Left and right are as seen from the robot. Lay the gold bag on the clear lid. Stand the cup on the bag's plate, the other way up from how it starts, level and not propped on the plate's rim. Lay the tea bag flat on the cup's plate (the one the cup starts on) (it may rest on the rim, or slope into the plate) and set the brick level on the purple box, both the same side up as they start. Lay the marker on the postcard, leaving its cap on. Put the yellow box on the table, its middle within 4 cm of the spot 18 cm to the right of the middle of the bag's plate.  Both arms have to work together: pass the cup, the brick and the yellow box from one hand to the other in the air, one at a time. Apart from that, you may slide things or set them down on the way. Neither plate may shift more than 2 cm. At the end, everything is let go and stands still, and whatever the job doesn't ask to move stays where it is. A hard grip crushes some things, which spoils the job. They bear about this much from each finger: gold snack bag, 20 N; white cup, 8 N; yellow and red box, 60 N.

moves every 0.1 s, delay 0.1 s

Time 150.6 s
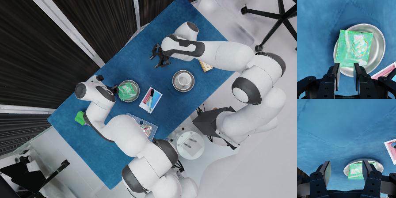C584 R507845337447579468551500414045e601719291 L453845293532594509578468554020e503724212

L498503502
L498503502
L498503502
L498502502
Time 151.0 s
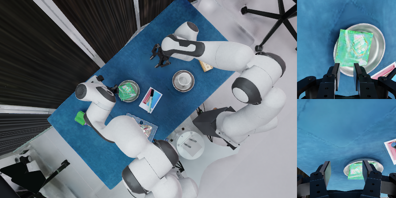C584 R507845337447579468551500414045e601719291 L453845293532594509578469554020e503724212

L498502502
L498502502
L498502502
L498502502
L498502502
L498502502
L498502502
L498502502
L498502502
L499501502
hold
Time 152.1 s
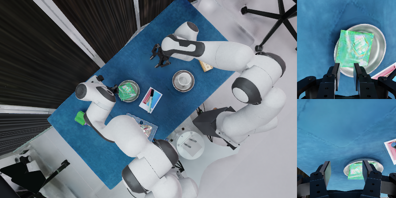C584 R507845337447579468551500414045e601719291 L453845293531595509578469554020e503724212

hold
hold
hold
hold
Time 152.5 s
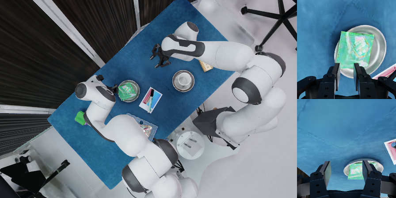C584 R507845337447579468551500414045e601719291 L452845293531595509579469554020e502724212

done
